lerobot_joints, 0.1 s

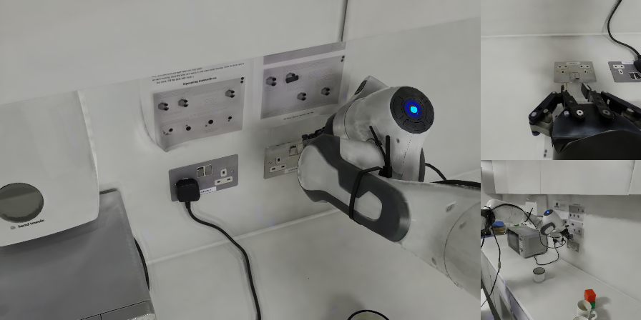R joints -9 18 2 -96 15 159 -19, 806 -89 290, 72 2 -69, -3 100 0, 39. Camera 39 342 965, 72 -25 -64, -33 -94 0
{"j1.pos": -8.7, "j2.pos": 17.7, "j3.pos": 2.2, "j4.pos": -96.1, "j5.pos": 14.8, "j6.pos": 159.3, "j7.pos": -19.2, "grip.pos": 44}

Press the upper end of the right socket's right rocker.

{"j1.pos": -8.9, "j2.pos": 13.7, "j3.pos": 2.2, "j4.pos": -101.5, "j5.pos": 15.0, "j6.pos": 159.1, "j7.pos": -19.5, "grip.pos": 92}
